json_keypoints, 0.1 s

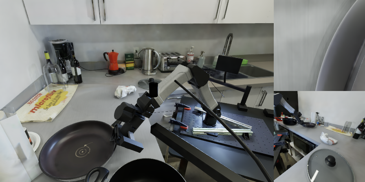R 434 346 34, 50 34 -80, 67 44 60, 15. Camera 147 779 543, 33 -83 -45, -93 -36 0
{"arm": {"points": [374.7, 306.0, 130.5, 422.5, 338.5, 23.8, 446.1, 354.1, 45.0]}}

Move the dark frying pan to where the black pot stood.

{"arm": {"points": [372.4, 302.0, 123.4, 423.1, 334.6, 19.2, 436.8, 343.6, 30.6]}}
